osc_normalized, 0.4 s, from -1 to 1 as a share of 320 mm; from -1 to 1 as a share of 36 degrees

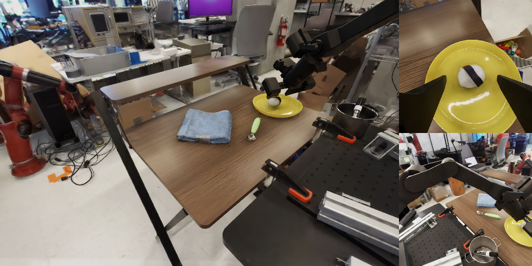R 558 -210 58, 53 -20 -82, -36 -93 0, 78. Camera 217 449 379, 63 -51 -58, -64 -77 -2

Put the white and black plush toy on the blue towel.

[0.007, -0.006, -0.026, 0.000, 0.000, 0.000, -0.78]
